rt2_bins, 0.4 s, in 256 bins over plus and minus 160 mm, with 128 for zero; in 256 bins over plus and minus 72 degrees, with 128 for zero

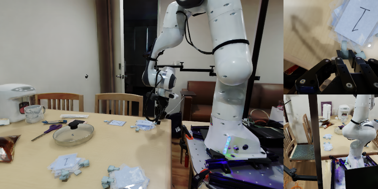R 289 -248 38, 16 10 -98, 41 -91 -3, 20. Camera 257 609 417, 16 -96 -23, -99 -16 1

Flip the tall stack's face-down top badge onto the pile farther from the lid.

0 128 128 128 128 128 128 254
